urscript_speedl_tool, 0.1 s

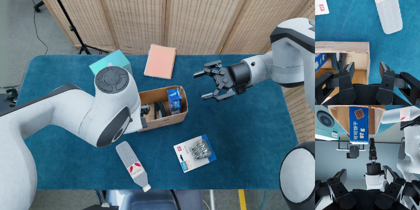R 146 545 297, -96 20 -22, 23 1 -97, 77. L -93 644 218, 0 100 9, -97 2 -25, 48. Camera 830, 0 92 38, 100 0 0

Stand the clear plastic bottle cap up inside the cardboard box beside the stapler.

speedl(in_tool([-0.025, 0.019, -0.038, 0.00, 0.00, 0.00]), a=5) # right
rq_move(26) # right
speedl(in_tool([0.144, 0.018, 0.025, -0.08, -0.28, -0.22]), a=5) # left
rq_move(47) # left
